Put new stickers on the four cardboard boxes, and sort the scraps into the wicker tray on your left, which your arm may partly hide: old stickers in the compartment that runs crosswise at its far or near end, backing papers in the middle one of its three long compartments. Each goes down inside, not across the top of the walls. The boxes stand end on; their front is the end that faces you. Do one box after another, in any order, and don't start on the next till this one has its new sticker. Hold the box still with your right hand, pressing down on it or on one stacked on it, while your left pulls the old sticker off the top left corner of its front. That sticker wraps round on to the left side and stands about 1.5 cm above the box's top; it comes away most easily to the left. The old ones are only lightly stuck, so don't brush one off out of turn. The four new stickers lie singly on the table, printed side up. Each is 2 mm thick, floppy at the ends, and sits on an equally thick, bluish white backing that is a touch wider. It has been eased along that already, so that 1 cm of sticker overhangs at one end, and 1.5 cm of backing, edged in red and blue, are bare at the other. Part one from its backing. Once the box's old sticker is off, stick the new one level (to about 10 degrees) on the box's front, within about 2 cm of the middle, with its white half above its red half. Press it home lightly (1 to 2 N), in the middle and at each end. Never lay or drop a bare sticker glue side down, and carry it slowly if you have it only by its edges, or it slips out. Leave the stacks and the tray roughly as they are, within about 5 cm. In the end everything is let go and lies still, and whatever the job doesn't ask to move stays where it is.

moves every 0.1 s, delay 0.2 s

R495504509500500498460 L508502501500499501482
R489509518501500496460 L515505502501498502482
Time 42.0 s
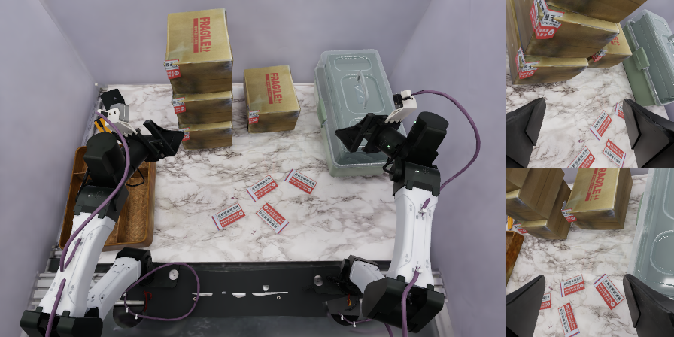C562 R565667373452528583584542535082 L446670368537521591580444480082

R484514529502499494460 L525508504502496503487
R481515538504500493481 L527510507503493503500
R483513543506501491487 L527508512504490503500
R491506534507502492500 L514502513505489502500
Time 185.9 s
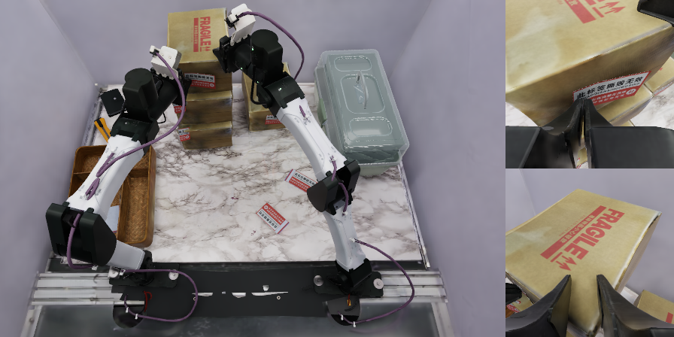C562 R477645423434501575575498566026 L456663409539514591592499461000

R492516501497497497500
R491515502498497497500 L500500501
R491515502498497497500
R491515502498498498500
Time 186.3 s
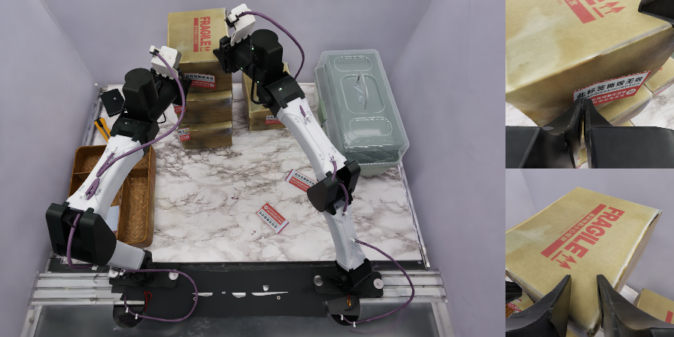C562 R477645422434502575575498566026 L456663409539514591592499461000

R491515503498498498500
R491515503498498498500
R493515503498498498500
R495514502498498498500
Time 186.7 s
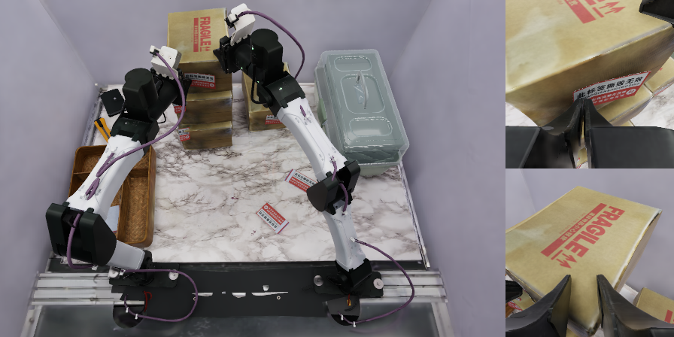C562 R477645423434502575575497566026 L456663409539514591592499461000

R497514501497499498500
R497514501497499498500
R497514501497499498500
R497514502497499498500
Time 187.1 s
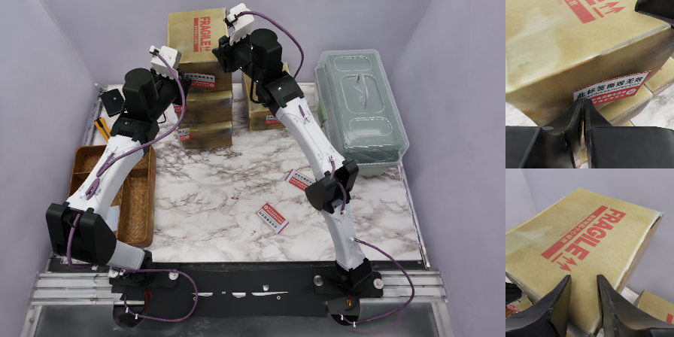C562 R476645423433501575575497567026 L456663409539514591592499461000

R498514502497500498500
R499513501496500498500
R498513501496500498500
R500513501496500498500
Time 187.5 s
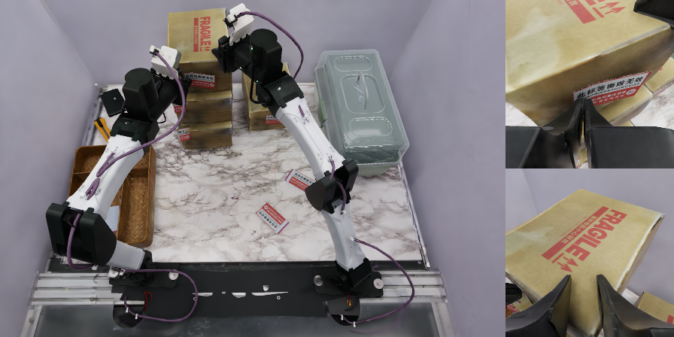C562 R476645423433500574574497567026 L456663409539514591592499461000

R499513501496500498500
R499513501496500498500
R499512501496500498500
R500510501497500498500
R500510501497500498500
R499510501497500498500
R499510501497500498500
R499510501497500498500
R500510501497500498500
R500510501497500498500
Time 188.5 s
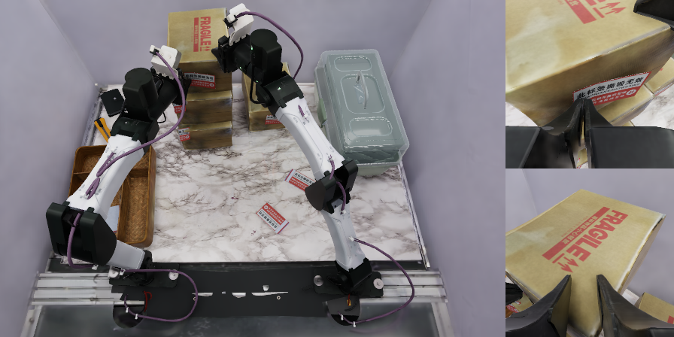C562 R476645423433501574574497567026 L456663409539514591592499461000

R500510501497500498500
R499510501497500498500
R499510501497500498500
R499510501497500498500 L500500502
R500510501497500498500 L500500503
R500510501497500498500 L500500503
R500510501497500498500 L500500502
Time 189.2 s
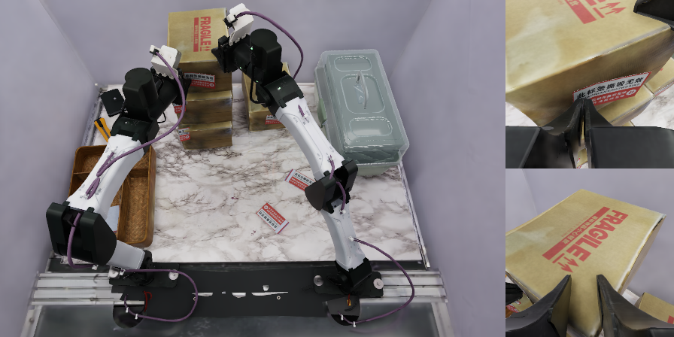C562 R476645423433501574574497567026 L456663410538514591592499461000

R499510500497500498500
R499510500497500498500
R500510500497500498500
R500510501497500498500
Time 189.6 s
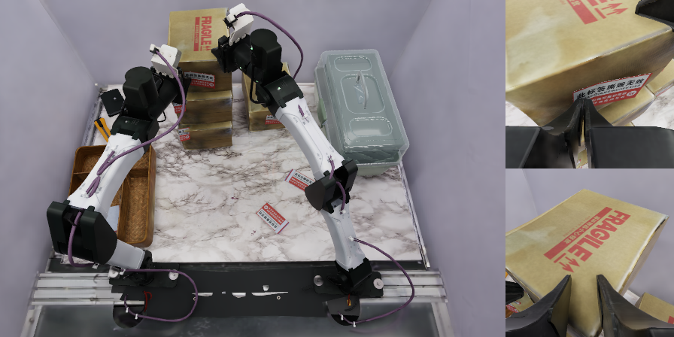C562 R476645423433500574574497567026 L456663410538515591592499461000

R500510501497500498500
R500510501497500498500
R500510500497500498500
R499510500497500498500
R499510500497500498500
R500510501497500498500
R500510501497500498500
R500510501497500498500 L497500494
R499510500497500498500 L494500487
R499510500497500498500 L505500484
R500510501497500498500 L516500482
R500510501497500498500 L522500486
R500510501497500498500 L524502490
R500510500498500498500 L516504500
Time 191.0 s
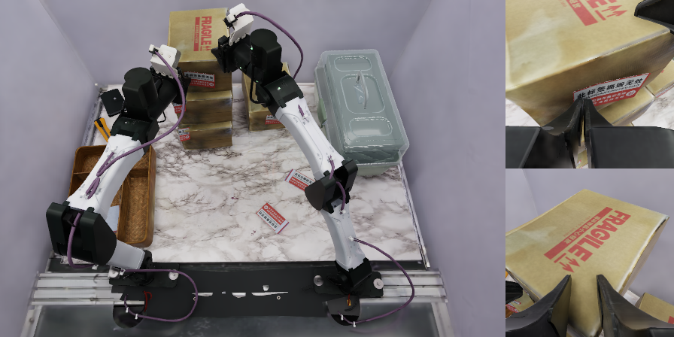C562 R476645423433501574574497567026 L458662409538513591592499461000

R500510500497500498500 L507504511498498501500
R500510501497500498500 L503504513497498500500
R500510501497501498500 L502505509
R500510500497501498500 L502505503
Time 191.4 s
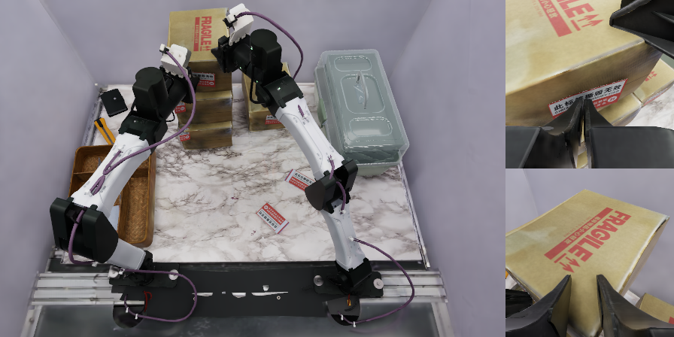C562 R476645423433500574574497567026 L462661411538513591592500461000

R500509500497501498500 L503505499
R500510500497500498500 L500505488
R500510500497500498500 L497506479
R500510500497500498500 L508506476
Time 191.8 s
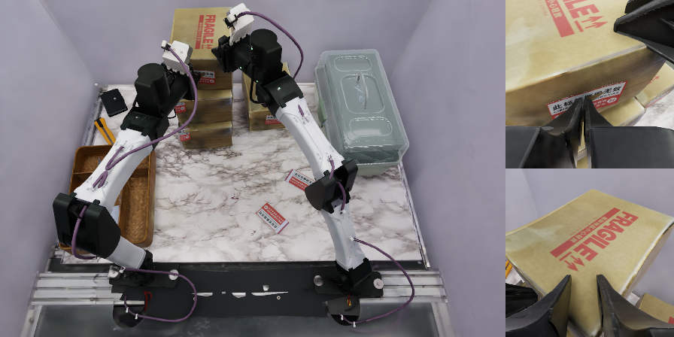C562 R476645423433500574574497567025 L462661412538513592592500462000

R500510500497500498500 L520506475
R500510500497500498500 L525501483
R500510500497500498500 L527503489
R500510500497500498500 L515503501
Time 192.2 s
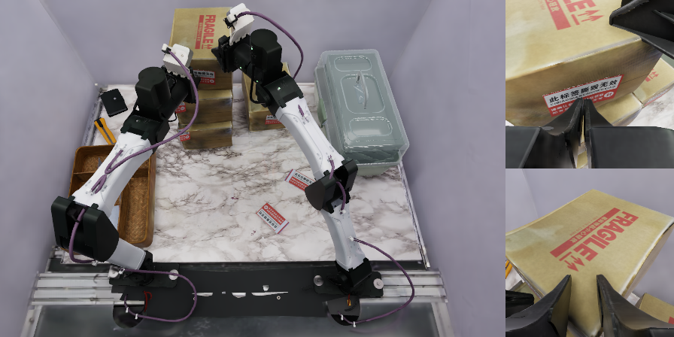C562 R476645423433500574574497567025 L466662409539513591592500461000

R500510500497500498500 L507503512498498500500
R500510500497500498500 L503505513497498500500
R500510500497500498500 L502506508497499500500
R500510500497500498500 L501504501
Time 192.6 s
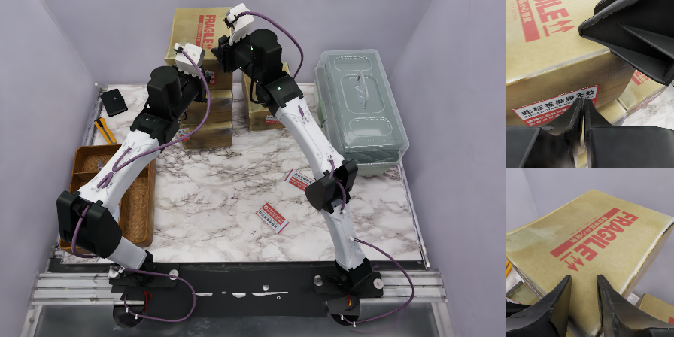C562 R476645423433500574574497567025 L470662412539513591592501461000

R500510500497500498500 L501504500
R500510500497500498500 L498504489
R500510500497500498500 L495504479
R500510500497500498500 L488505476
